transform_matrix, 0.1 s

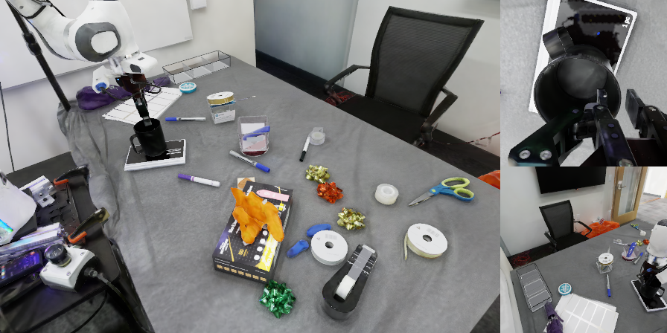R 430 121 120, 0 -5 -100, 24 97 -5, 26. Camera 268 -735 604, 40 63 -67, 81 -58 -5
matrix: -0.971 0.238 -0.001 0.430 0.238 0.970 -0.048 0.121 -0.010 -0.047 -0.999 0.120; gripper: 0.026

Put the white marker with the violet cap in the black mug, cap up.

matrix: -0.970 0.242 -0.016 0.431 0.242 0.969 -0.044 0.115 0.005 -0.047 -0.999 0.151; gripper: 0.028
